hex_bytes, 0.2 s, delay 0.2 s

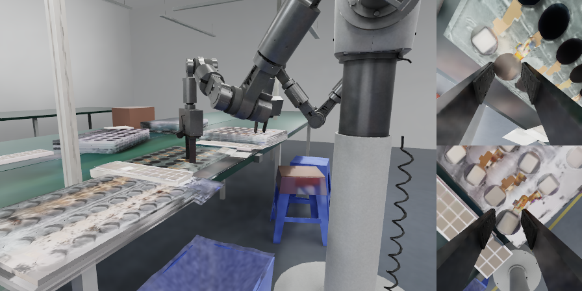R 209 185 1408, -10 92 37, 97 0 26, 38. L -99 226 972, -1 100 0, -34 0 94, 39. Camera 266, 0 18 98, 100 1 0

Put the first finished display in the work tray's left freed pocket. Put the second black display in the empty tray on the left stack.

6AF5C07808D98055D3A3B8846927667FD80B80DA35
